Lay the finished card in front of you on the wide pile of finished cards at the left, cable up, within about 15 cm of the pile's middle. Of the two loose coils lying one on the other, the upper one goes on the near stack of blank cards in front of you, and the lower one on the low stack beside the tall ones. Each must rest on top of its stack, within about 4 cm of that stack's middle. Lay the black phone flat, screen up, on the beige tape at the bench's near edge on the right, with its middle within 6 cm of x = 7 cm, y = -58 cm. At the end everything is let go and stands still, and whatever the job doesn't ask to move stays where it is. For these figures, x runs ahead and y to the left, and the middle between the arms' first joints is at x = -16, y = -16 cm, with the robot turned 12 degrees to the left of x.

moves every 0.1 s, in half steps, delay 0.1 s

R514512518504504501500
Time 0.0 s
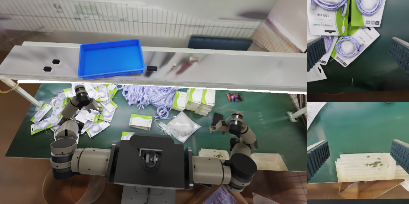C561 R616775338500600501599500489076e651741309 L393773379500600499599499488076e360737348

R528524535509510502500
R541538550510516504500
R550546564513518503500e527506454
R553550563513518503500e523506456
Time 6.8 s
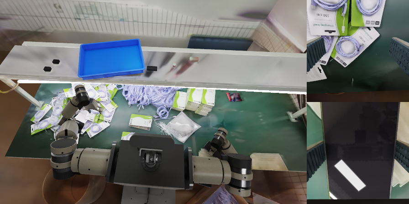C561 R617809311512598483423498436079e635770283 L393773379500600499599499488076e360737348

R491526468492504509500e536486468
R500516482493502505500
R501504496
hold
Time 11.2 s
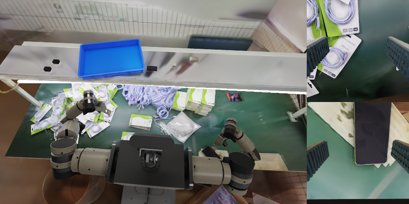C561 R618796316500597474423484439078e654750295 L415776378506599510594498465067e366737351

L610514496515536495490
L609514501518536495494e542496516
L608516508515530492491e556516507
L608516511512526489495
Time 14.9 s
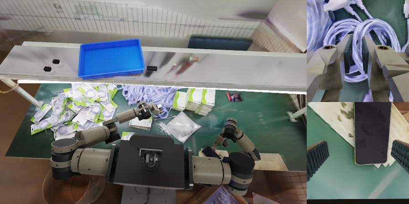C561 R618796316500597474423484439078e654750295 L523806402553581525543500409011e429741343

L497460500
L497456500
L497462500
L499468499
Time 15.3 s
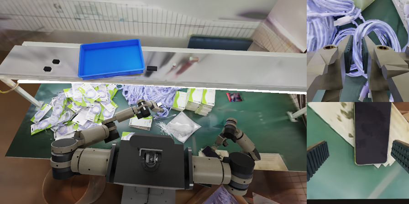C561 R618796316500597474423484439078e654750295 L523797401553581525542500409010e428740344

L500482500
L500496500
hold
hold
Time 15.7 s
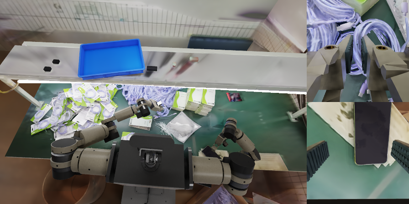C561 R618796316500597474423484439078e654750295 L523795401553581525542500409009e426740345

hold
L474500496496504499492
L450500490494508498492
L425500485491510498492
L407500479487512497492
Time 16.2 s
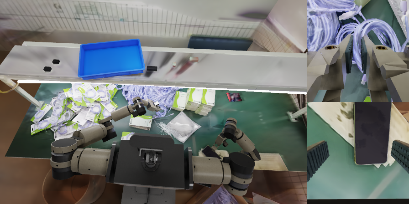C561 R618796316500597474423484439078e654750295 L515795399555581520538496408009e420743346

L401498482488514495492
L398498482490514496492
L398500482490512496492
L401500482488514495492
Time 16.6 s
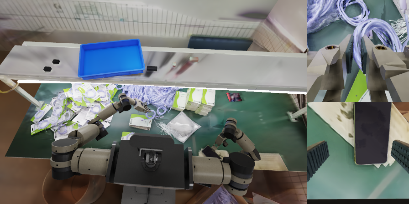C561 R618796316500597474423484439078e654750295 L490794394560580504526485405008e399749348

L421506483490512496493
L440514489491508498493
L461524492496504499493
L477528496
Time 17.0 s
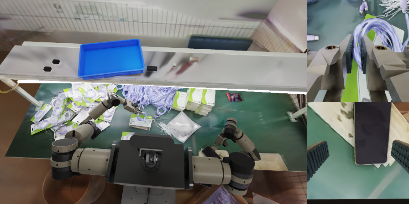C561 R618796316500597474423484439078e654750295 L476797391561579495519479404008e388751347

L486530495
L490532496
L496518496
hold
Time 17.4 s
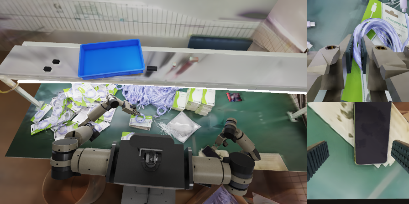C561 R618796316500597474423484439078e654750295 L474803390561579495519479404008e386753345

hold
hold
L500500500500500500523
L500500500500500500523
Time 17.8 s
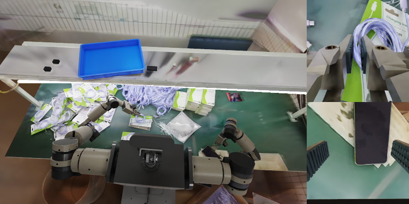C561 R618796316500597474423484439078e654750295 L474803390561579495519479404012e386754345

L500500500500500500517
hold
hold
hold
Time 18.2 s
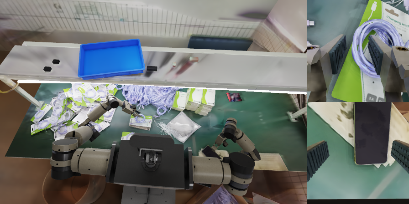C561 R618796316500597474423484439078e654750295 L474803390561579495519479404029e386753345

hold
L490486502
L479472503
L472464504
L469460505
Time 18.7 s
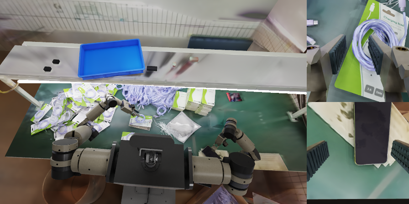C561 R618796316500597474423484439078e654750295 L470798390561579495519479404029e383752346

L473466506
L479472505
L490484502
L497496500
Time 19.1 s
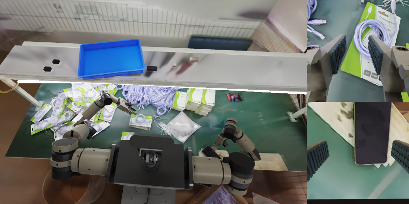C561 R618796316500597474423484439078e654750295 L466792391561579495519479404029e380750347

hold
hold
hold
L501500487506514508500
L500500473511526515500
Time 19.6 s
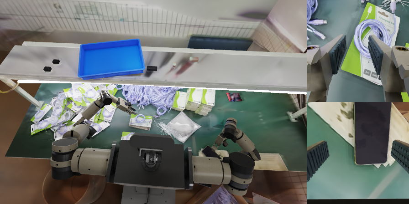C561 R618796316500597474423484439078e654750295 L466792390560580494517480404029e380749348

L499500462518538522500
L500502452521550527500
L501500450521552527500
L503500452521552524500
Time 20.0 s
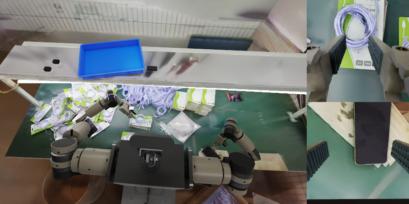C561 R618796316500597474423484439078e654750295 L465793380542590489488494401029e385744352

L502502446512558511500
L502504440501562499500e525506496
L501506445497562497500e532512494
L504506445497562497500
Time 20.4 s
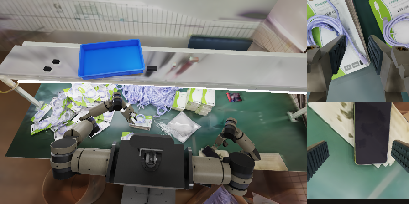C561 R618796316500597474423484439078e654750295 L466794366528593477439499421029e392741354

L503508449498562496500
L501512453497564497500
L500520452491558495500e548512489
L500526449484552494500e548520482
